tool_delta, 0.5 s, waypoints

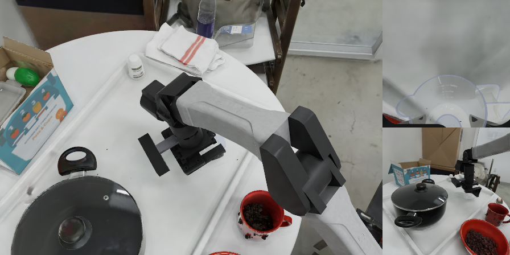R 53 720 401, 18 98 9, -49 1 87, 69. Camera 776, 0 85 53, 100 0 0

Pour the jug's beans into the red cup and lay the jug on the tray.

R504503513499504501498
